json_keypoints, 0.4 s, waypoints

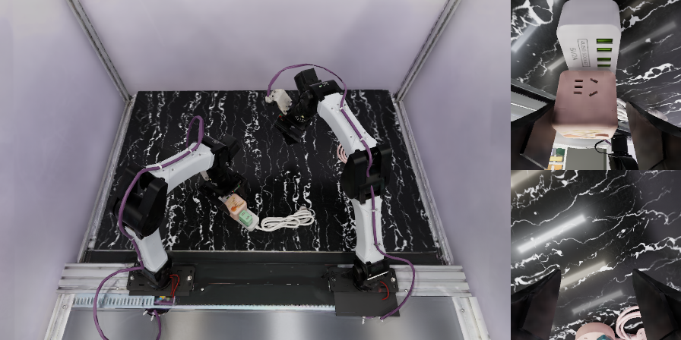R 453 -104 143, 22 44 -87, 91 -41 2, 77. L 225 88 69, -14 -12 -98, 75 -66 -2, 73. Camera -161 1 955, 50 2 -87, 1 -100 -2
{"right": {"points": [426.8, -156.5, 248.1, 408.4, -84.4, 142.2, 497.1, -123.7, 144.5]}, "left": {"points": [242.0, 102.3, 186.8, 260.3, 57.2, 67.6, 190.7, 118.8, 69.9]}}

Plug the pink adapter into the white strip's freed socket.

{"right": {"points": [426.4, -156.8, 247.5, 408.2, -84.3, 141.8, 497.1, -124.2, 144.0]}, "left": {"points": [239.6, 103.8, 200.3, 257.0, 58.8, 81.0, 187.2, 120.4, 83.9]}}
